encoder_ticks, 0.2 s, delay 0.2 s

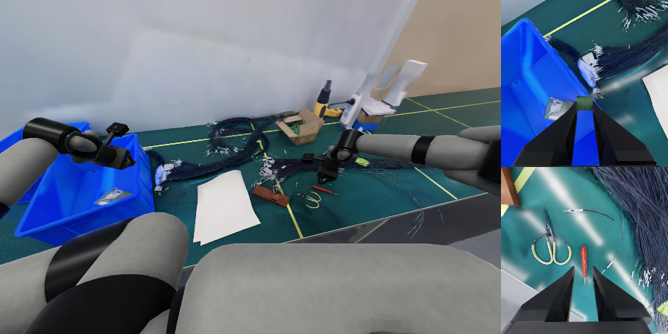R joints -56 47 -70 -86 18 47 -44, 503 -249 66, 3 6 -100, 90 -44 1, 29. L joints 27 85 48 -113 63 61 -22, 477 501 197, 53 2 -85, -17 -98 -13, 24. Torso joints 615. Base. Camera 63 58 601, 69 0 -72, 0 -100 0
1412,2578,1251,1069,2257,2584,1546,29,2352,3021,2590,768,2761,2742,1798,24,615,0,0,2048

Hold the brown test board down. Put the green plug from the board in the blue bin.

1412,2578,1251,1069,2257,2584,1546,30,2362,3031,2600,836,2740,2776,1772,0,615,0,0,2048
